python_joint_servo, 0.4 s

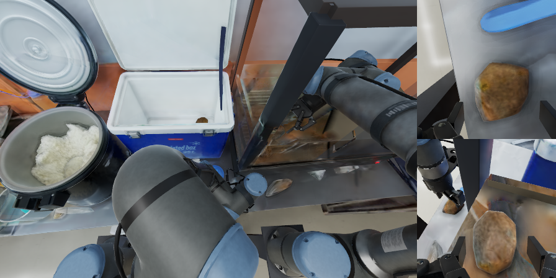R joints -95 -101 -106 -86 124 232, 436 -331 352, -26 59 -76, 91 41 1, 68. L joints -142 -129 -119 -22 90 -139, 206 -184 51, 0 0 -100, 100 -8 0, 79. Camera 71 -1 942, 47 -5 -88, -5 -100 3
right.servo_j([-1.666, -1.755, -1.858, -1.492, 2.171, 4.051])
right.gripper.move(0.068)
left.servo_j([-2.484, -2.259, -2.081, -0.377, 1.568, -2.424])
left.gripper.move(0.079)

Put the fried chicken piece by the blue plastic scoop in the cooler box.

left.servo_j([-2.477, -2.316, -2.074, -0.327, 1.568, -2.390])
left.gripper.move(0.085)
